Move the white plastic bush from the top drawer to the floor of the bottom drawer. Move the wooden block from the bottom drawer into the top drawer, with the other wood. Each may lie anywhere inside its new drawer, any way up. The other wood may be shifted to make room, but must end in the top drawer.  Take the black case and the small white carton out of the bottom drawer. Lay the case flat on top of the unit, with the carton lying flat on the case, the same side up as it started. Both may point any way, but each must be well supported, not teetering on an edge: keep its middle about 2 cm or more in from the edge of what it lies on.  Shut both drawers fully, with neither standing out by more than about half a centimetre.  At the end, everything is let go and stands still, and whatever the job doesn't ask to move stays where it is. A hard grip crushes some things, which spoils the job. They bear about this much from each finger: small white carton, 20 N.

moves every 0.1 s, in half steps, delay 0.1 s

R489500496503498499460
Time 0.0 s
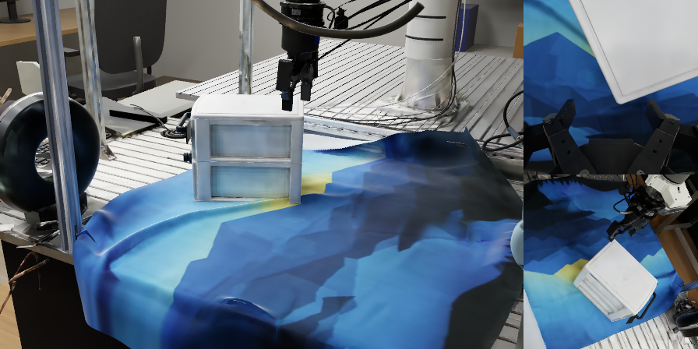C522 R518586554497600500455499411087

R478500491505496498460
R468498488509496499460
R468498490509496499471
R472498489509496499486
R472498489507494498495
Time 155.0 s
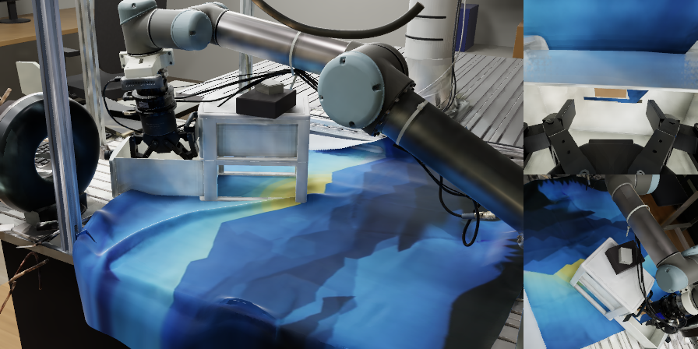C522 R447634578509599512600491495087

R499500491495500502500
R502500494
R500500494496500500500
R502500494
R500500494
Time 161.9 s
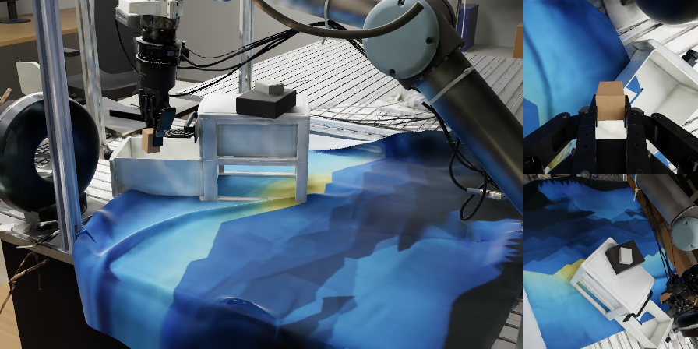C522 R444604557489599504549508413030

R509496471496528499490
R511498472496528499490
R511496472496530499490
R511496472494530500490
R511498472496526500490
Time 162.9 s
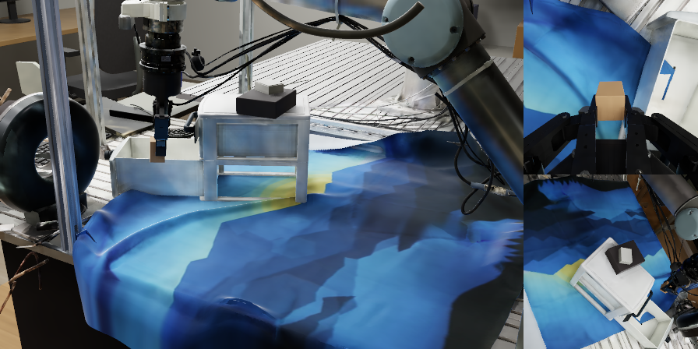C522 R449606546493600501513502401030

R520508476497512501490
R518508475498514499490
R517506477498514499490
R518508475500514500490
R512502485499508502490
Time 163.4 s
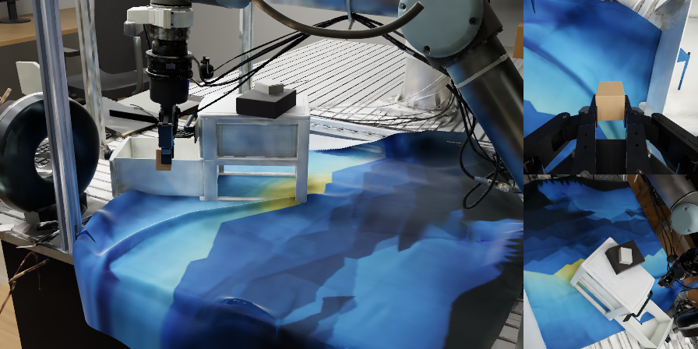C522 R453608540493600500502500400030

R513506488
R516508491499502502490
R524514488
R523512490499504502490
R525514490
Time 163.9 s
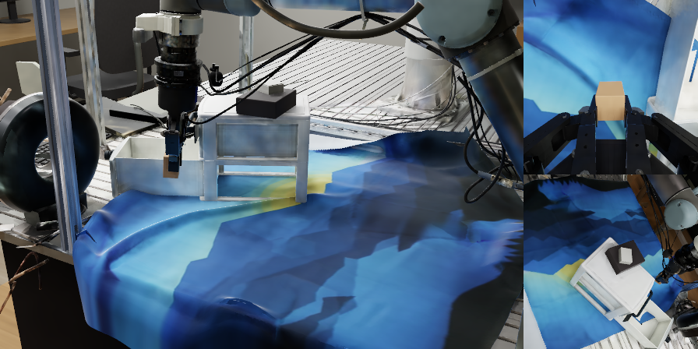C522 R458612537492600500499500400030

R525514490499506502490
R524514488
R523512490
R520512497
R518512503
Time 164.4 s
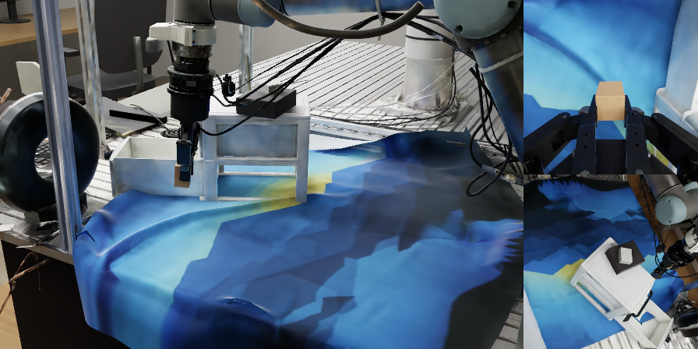C522 R463615535492600500497500400030

R517510506
R517508506
R515508506
R513508505
R511506504
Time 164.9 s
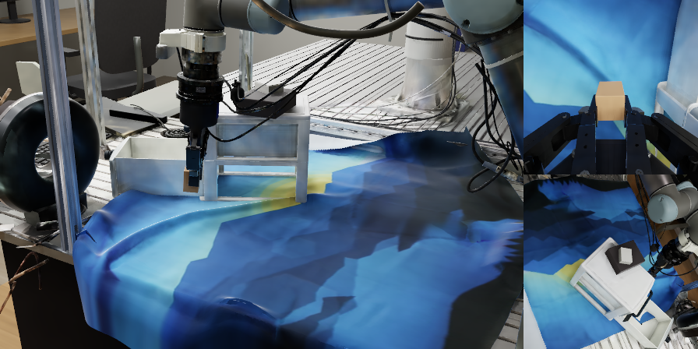C522 R467618536492600500497500400030

R509504504
R507504503
R506502502
R504500506
R501500509
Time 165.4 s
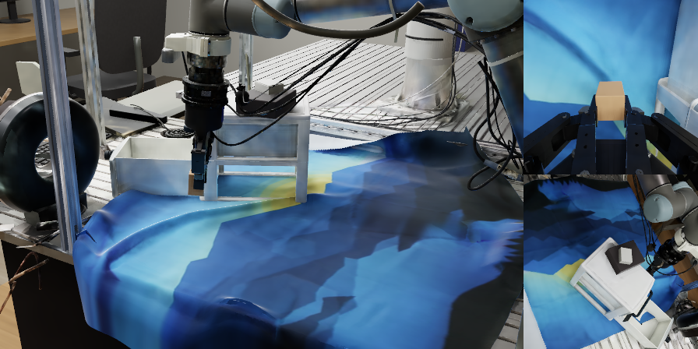C522 R469620537492600500497500400030

R501500509
R499500508
R500502506
R500502506
R500502506
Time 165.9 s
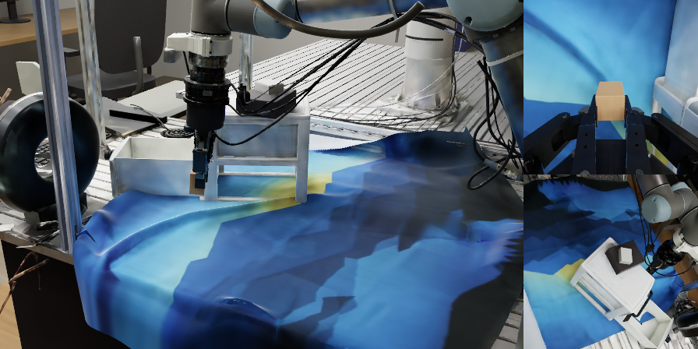C522 R469620539491600500497500400030

R500502506
R500504506
R498504506
R498502506
R498502506
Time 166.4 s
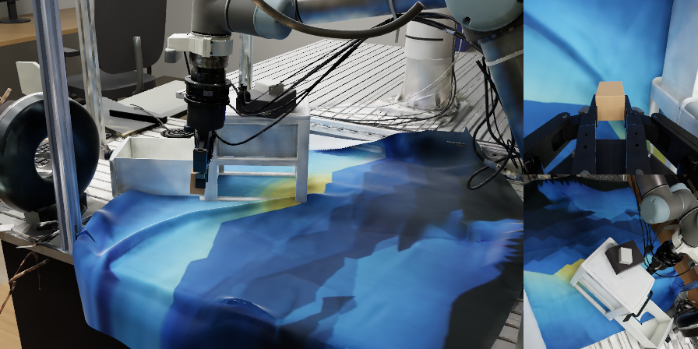C522 R469621540492600500497500400030

R500500506
R500502506
R500502506
R498502506
hold
